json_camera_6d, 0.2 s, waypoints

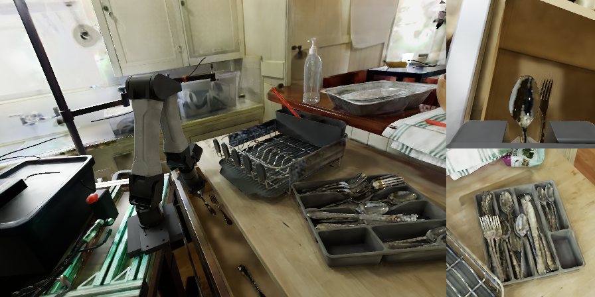R -94 197 905, 5 55 84, 79 -53 30, 8. Camera 444, -11 -90 -43
{"arm": {"position": [-0.094, 0.197, 0.905], "rotation": [-0.607, -0.649, 0.459, 0.794, -0.528, 0.303], "gripper": 0.008}}

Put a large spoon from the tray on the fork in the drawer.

{"arm": {"position": [-0.080, 0.196, 0.919], "rotation": [-0.597, -0.674, 0.436, 0.801, -0.535, 0.269], "gripper": 0.000}}
